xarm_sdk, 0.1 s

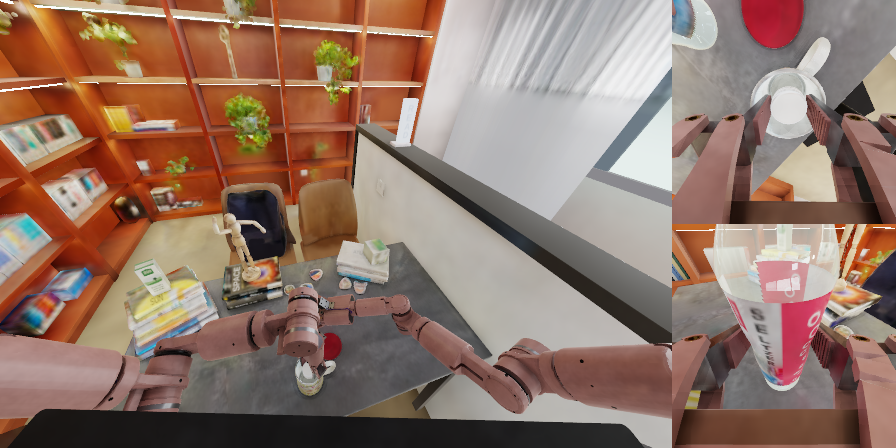R 444 111 118, 13 89 -43, 99 -15 0, 54. L 297 60 94, -1 0 -100, -62 -78 0, 38. Base. Camera 60 4 789, 80 -1 -61, 1 -100 3
right.set_servo_cartesian([444.1, 110.9, 118.1, -179.4, -64.3, 80.8])
right.set_gripper_position(568)
left.set_servo_cartesian([297.4, 59.8, 94.1, 179.9, 0.4, -38.5])
left.set_gripper_position(401)
base.move(0.0, 0.0, 0.0)

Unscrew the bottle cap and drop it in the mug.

right.set_servo_cartesian([444.1, 110.9, 117.9, -179.4, -64.3, 80.7])
right.set_gripper_position(149)
left.set_servo_cartesian([298.3, 60.9, 85.7, 180.1, 0.4, -38.6])
left.set_gripper_position(0)
